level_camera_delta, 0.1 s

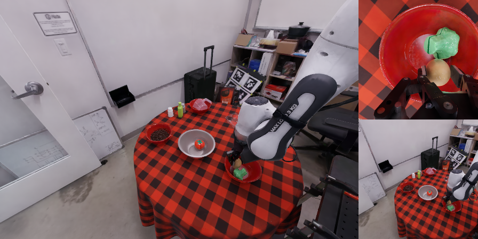R 244 594 394, 1 100 -2, -98 1 -20, 43. Camera 644, -3 63 78, 100 5 0

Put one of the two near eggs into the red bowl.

R495504506502499501465
